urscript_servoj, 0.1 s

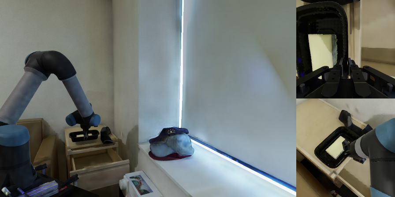R joints -179 -54 114 -166 -71 42, 605 224 53, 26 33 -91, -57 -71 -42, 8. Camera -392 -802 524, 89 44 -12, 45 -90 1
servoj([-3.1260, -0.9417, 1.9832, -2.8934, -1.2404, 0.7392])
rq_move(230)

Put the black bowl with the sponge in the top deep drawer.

servoj([-3.2335, -1.0206, 2.1330, -2.9275, -1.2096, 0.6212])
rq_move(255)
